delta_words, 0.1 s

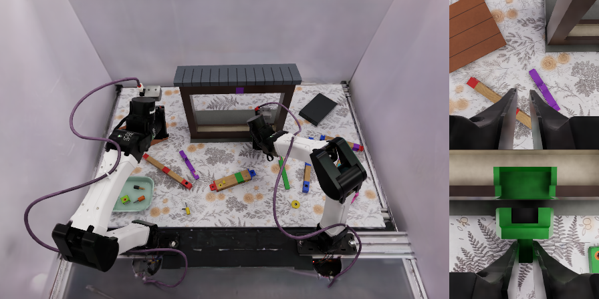R 123 902 578, -1 71 70, 100 0 1, 14. L -228 690 509, 1 58 81, 100 -1 -1, 14. Camera 949, -2 86 51, 100 2 0

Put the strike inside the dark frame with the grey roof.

R down 3 away 5 tipaway 0 close 14 L right 0 close 1
